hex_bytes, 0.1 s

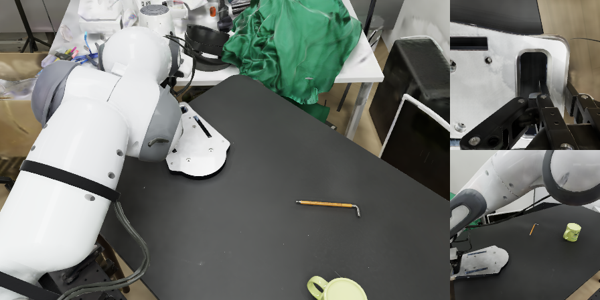R -176 850 882, -3 100 2, -51 -3 86, 21. Camera 876, 0 76 65, 100 0 0

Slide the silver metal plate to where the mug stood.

7D379F7FA8037FA831FEB
